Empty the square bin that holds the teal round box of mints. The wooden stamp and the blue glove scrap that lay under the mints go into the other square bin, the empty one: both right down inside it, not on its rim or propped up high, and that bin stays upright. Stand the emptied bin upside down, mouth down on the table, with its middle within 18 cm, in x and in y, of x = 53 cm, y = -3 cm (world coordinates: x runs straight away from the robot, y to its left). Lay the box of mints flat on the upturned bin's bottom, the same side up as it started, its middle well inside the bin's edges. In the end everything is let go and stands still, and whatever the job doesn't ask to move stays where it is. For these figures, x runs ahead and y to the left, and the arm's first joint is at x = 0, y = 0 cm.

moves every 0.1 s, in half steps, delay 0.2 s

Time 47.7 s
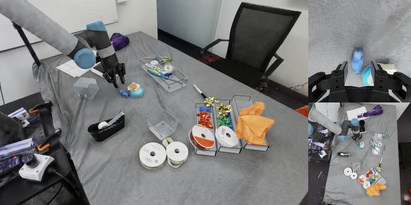C543 R449639433523596485554500584038

R501516496500442500500
R501518496500456500500
R503520497500470500500
R503522497500482500500
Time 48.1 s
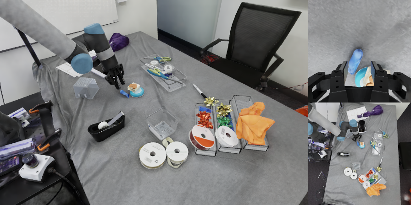C543 R450640432526596491532500595038

R503522497500492500500
R501522498
R501520498
R500518497
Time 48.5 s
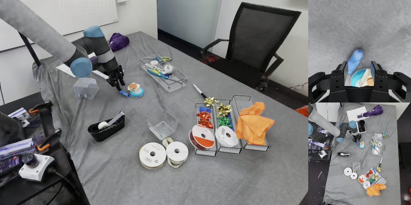C543 R450642432527596494523500597038

R500518497
R500516497
R500514497
R500514497
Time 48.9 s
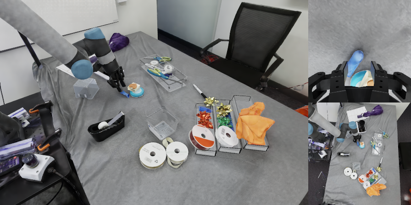C543 R451644432527596494523499597038

R498512499
R498512499
R498512499
R500512500
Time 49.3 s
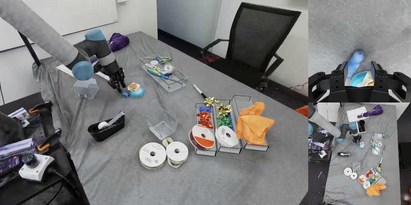C543 R451645432527596494523499597038

R501512498
R501512498
R501510498
R501510498
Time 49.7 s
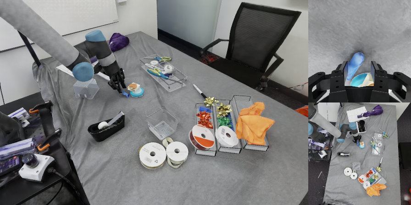C543 R451646432527596494523500597038

R501510498
R500508500
R500506500
R500504500
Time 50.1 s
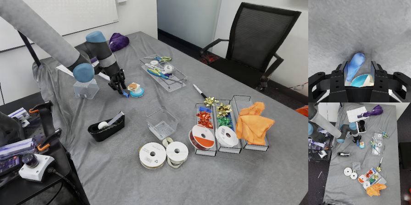C543 R451647431527596494523500597038

hold
hold
R500502500500500500462
R500502500500500500462
R500500500500500500462
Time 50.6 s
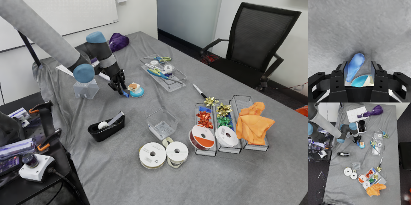C543 R451648431527596494523500597038

hold
R500500500500500500476
R497494500500500500484
R497494500499500502485
